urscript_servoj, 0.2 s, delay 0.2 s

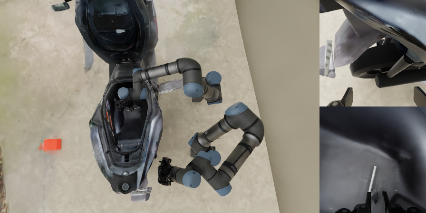R joints 97 -57 85 -118 -82 -27, 652 -54 569, -2 13 -99, 55 -83 -13, 19. L joints -43 -54 -110 -85 70 41, 378 375 919, 48 2 -88, 3 -100 0, 87. Camera 391 208 2047, 1 -19 -98, -100 -7 0
servoj([1.6947, -0.9876, 1.4785, -2.0512, -1.4317, -0.4661]) # right
rq_move(201) # right
servoj([-0.7570, -0.9396, -1.9240, -1.4769, 1.2250, 0.7083]) # left
rq_move(1) # left

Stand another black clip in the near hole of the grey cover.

servoj([1.6992, -0.9670, 1.5004, -2.0953, -1.4303, -0.4610]) # right
